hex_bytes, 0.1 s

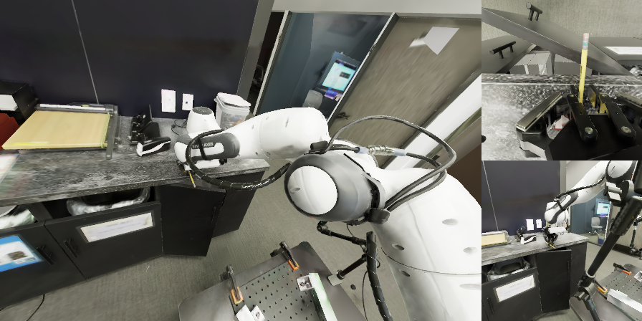R -106 550 593, -8 99 15, -88 0 -47, 28. Camera 565, 15 57 81, 97 -25 0

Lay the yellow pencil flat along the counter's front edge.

800800800800800800FF3
